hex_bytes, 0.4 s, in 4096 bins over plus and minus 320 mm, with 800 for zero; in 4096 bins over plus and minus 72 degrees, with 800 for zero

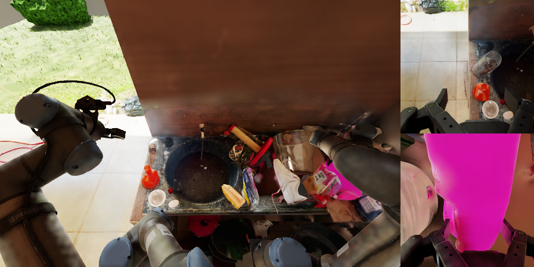R 776 835 473, 20 98 -1, -95 19 24, 78. L -360 491 411, -2 87 48, 100 2 0, 88. Camera 911, -1 75 66, 100 1 0

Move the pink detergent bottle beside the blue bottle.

801802807800800800901800800800800800800000
